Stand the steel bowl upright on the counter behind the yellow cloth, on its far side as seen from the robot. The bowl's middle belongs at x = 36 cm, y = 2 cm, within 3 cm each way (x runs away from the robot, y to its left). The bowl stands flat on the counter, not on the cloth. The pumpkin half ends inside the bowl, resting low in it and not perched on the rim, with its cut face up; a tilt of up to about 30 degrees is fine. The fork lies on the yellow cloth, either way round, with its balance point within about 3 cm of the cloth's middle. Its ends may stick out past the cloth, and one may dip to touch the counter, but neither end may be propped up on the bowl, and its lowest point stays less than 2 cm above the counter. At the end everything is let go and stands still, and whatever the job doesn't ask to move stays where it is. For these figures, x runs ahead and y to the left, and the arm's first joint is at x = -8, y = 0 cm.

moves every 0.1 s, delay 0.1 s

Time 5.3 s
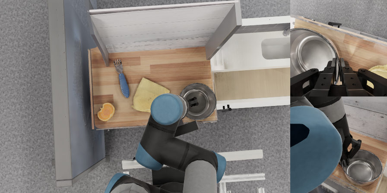C585 R527802271522597508408523468005

R500500500500500500495
R499490500
R499480501
R494475508500502500495
R489479515500504500495
R477490529500507500495
R469498538501509500495
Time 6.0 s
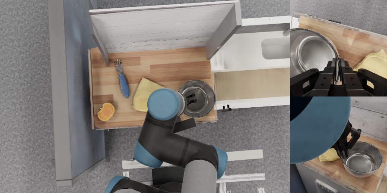C585 R523794275522597506407523472005

R462504546500510500495
R461503547500511500495
R461503546500511500495
R463504544501511500495
R471504534500508499495
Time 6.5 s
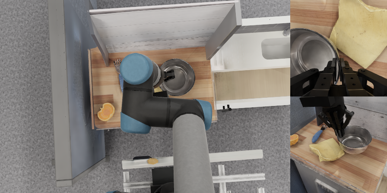C585 R506795296523597503403523488005

R479503525500505499495
R490501512
R496500505
hold
hold
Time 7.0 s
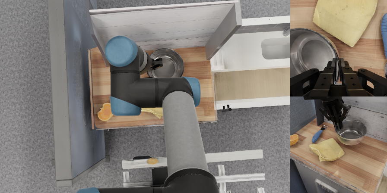C585 R501796302523597502403524493005

R500507501
R500514501
R500517501
R500514500
R500508500
R500504499
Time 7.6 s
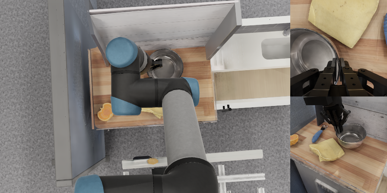C585 R501801302523597502403524493005

R500501499500500500517
R500501499500500500517
R500501499500500500517
hold
hold
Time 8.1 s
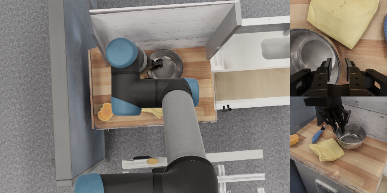C585 R501802302523597502403524493022

hold
R497489499
R494479499
R484475493499497504524
R476479487498494507524
R463489476498489513521
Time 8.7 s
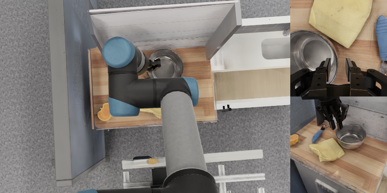C585 R496795299519598501403519489038

R456498469497486516508
R461503471498487515500
R471502479499490511500
R486500490500495505500
R493499496500498502500
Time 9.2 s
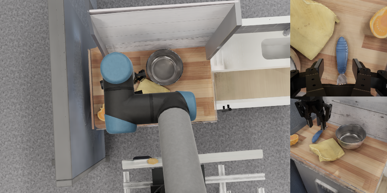C585 R481795288500600500404500473046

hold
hold
hold
hold
R500508500500500501492
R501517499500501501492
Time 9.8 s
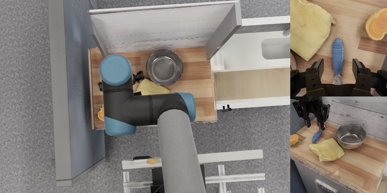C585 R481795288500600500404500473045

R501525499500501500493
R501527499
R501523499
R501517499
R501508499
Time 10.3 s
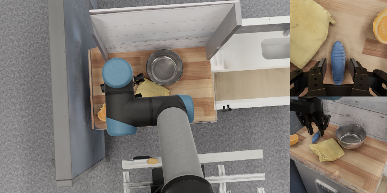C585 R481805288500600500404500473038

R501504499
R501501499499500500462
R501501499500500500462
R501501499500500500465
R500500500500500500477
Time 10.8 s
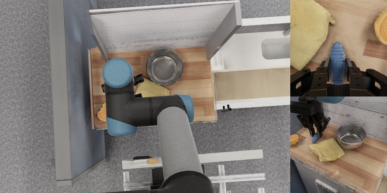C585 R481805288500600500404500473023

R500500500500500500477
R499503499500500500477
R500504499
R500504500
R500491499
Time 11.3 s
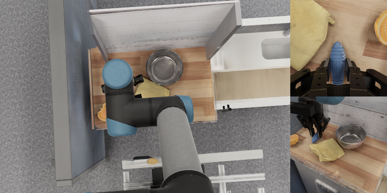C585 R481805288500600501404500473023

R500483500
R503469499500497500490
R505467499500495500490
R516477496500484500490
R525490494500475500490
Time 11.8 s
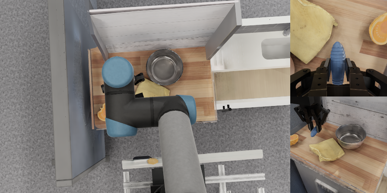C585 R483795287500600500406500466023

R538500489500462500490
R543501487500456500490
R546501486500453500490
R545502486500455500490
R535501489500465500490
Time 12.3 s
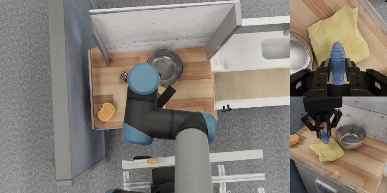C585 R502795282500600500447500415023

R526501492500474500490
R512500497500488500490
R506501498500495500490
hold
hold
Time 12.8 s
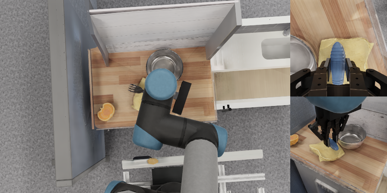C585 R508796280500600500468500405023

hold
hold
R499507500
R499515500
R499517500500501500490
R499515499
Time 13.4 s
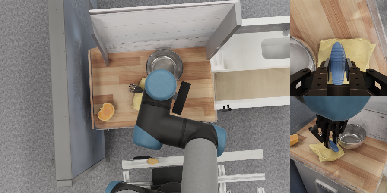C585 R508800280500600500467500405023

R499508499
R499504499
R499500500500500500514
R499500500500500500508
R500500500500500500508
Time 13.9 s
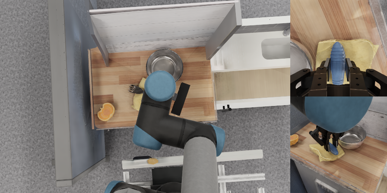C585 R508801280500600500467500406031

hold
hold
hold
R499490500
R498480499499499500500
R489478497498491502535
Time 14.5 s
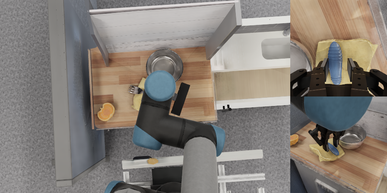C585 R507799279500600500467500406031

R480484495497484503535
R463492490496470507533
R452494486496462509519
R442496483496454512506
R440496483496453513500
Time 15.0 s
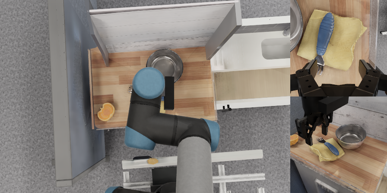C585 R491794274491599491513492401066

R441496483498454514500
R443496484499456515500
R457497488500466513500
R468498492500475510500
R485499496500489505500
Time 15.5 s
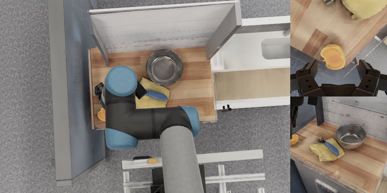C585 R469793267480596480568499427066

R493499499500495502500
hold
hold
hold
hold
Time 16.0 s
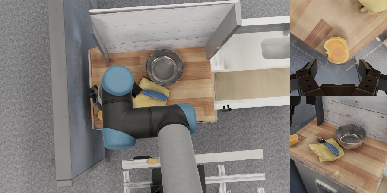C585 R467793267479595479572500430066

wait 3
R500508500
R500516500
R500525500
R500527500500501500500
R500522499
R501516499
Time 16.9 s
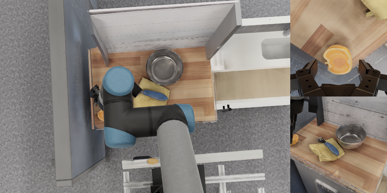C585 R467802267479596479571500430066

R501507499500500500490
R501504499500500500490
R500500499500501500460
R500500499500501500460
R500500498500500500460
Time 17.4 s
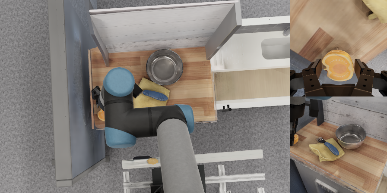C585 R467804267479596480571500429043

R501500498500500500460
R501500498499500500460
R501500499499500500460
R500500499500500500460
R500490499
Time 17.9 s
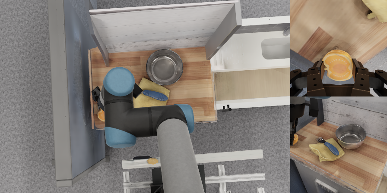C585 R467804267479595479571500430042

R500479500
R504464503500503499490
R507456506500506499490
R519463515501515498490
R527476521502521497490
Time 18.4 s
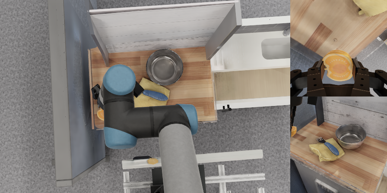C585 R469789269479596481566500425041

R540492531502531496490
R545498535502536496490
R550502539501540498490
R550502537501540499490
R550502537501540501490
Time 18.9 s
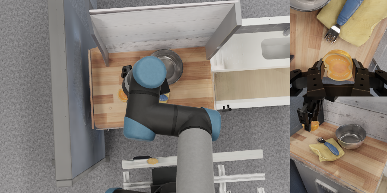C585 R489788284477597496516500401041

R550502538502540502490
R548503537501539503490
R547502535501538504490
R536502527500529504490
R527501521501521504490
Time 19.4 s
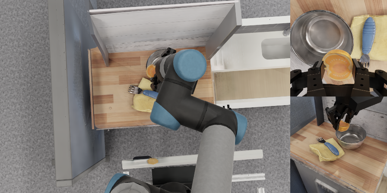C585 R510789300475596513457501410041

R513500511500509502490
R507499505500504501490
hold
hold
hold
